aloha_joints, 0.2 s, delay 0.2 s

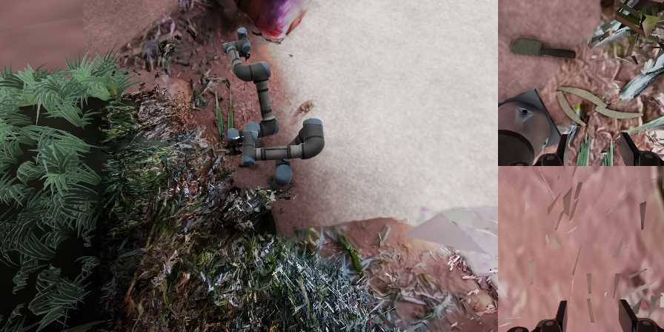R joints -197 -138 -57 -76 90 -164, -351 -933 152, 0 1 -100, 84 -54 0, 51. L joints -123 -71 -120 -76 79 -102, 205 -138 304, -7 -19 -98, 93 -36 0, 51. Camera 555 643 1993, -20 -33 -92, -85 52 0
[-2.141, -1.242, -2.091, -1.333, 1.372, -1.776, 0.58, -3.434, -2.405, -0.990, -1.323, 1.567, -2.860, 0.59]

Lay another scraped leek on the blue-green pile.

[-2.504, -1.638, -1.939, -1.001, 1.345, -2.131, 0.58, -3.434, -2.405, -0.990, -1.323, 1.567, -2.860, 0.58]
